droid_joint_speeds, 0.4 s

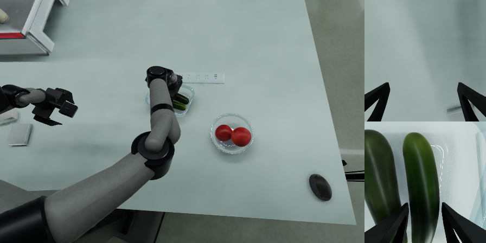R joints -61 26 -67 -67 -5 32 -66, 582 -174 31, 0 0 -100, 100 -6 0, 43. L joints -71 74 -81 -142 4 56 -58, 336 173 140, -1 0 -100, -100 2 1, 89. Torso joints 560. Base. Camera 246 -376 758, 29 16 -94, 32 -95 -6

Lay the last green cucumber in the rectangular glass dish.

[-0.06, 0.04, -0.04, -0.10, 0.03, 0.01, -0.04, 0.54, 0.00, 0.00, 0.00, 0.00, 0.00, 0.00, 0.00, 0.01, 0.000, 0.000, 0.000, 0.000]
